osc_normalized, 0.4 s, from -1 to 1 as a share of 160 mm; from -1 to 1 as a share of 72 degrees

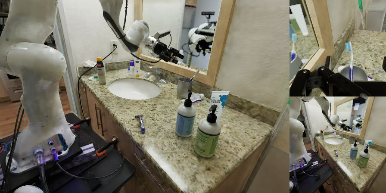R 659 -156 219, 20 -92 -34, -98 -17 -12, 88. Camera -95 -575 400, 66 61 -44, 68 -73 1

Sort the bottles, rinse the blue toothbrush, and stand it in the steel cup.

done
